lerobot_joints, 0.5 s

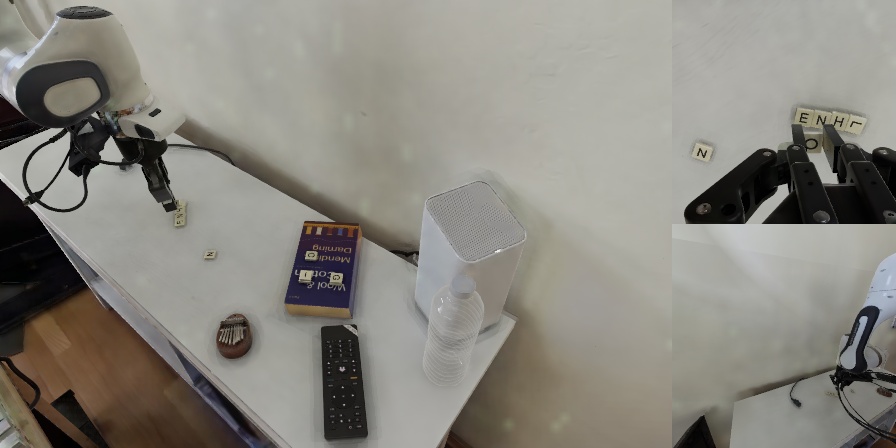R joints 12 34 -2 -144 12 180 26, 426 56 63, 2 -1 -100, 46 89 1, 17. Camera 181 -616 595, 52 50 -70, 66 -75 -5
{"j1.pos": 11.8, "j2.pos": 34.5, "j3.pos": -1.8, "j4.pos": -144.0, "j5.pos": 12.4, "j6.pos": 179.7, "j7.pos": 25.8, "grip.pos": 21}

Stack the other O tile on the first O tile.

{"j1.pos": -14.9, "j2.pos": 33.7, "j3.pos": 0.8, "j4.pos": -136.2, "j5.pos": -5.6, "j6.pos": 170.3, "j7.pos": -11.7, "grip.pos": 0}
